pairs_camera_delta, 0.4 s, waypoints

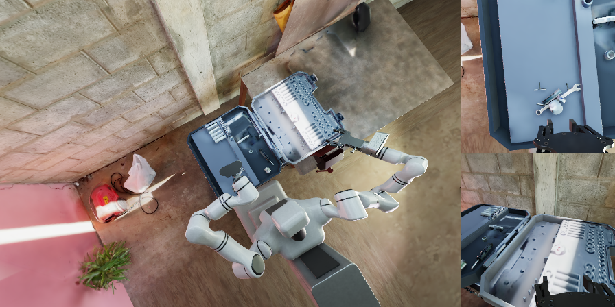R 502 -88 937, -66 -40 64, 60 -79 12, 62. L 49 155 971, 0 12 99, 91 -42 5, 34. Camera 1086, 0 -12 -99

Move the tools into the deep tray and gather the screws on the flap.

L: position x=-6 y=-10 z=+24 rotation rx=+0.0 ry=+0.0 rz=-0.2 grip=+1
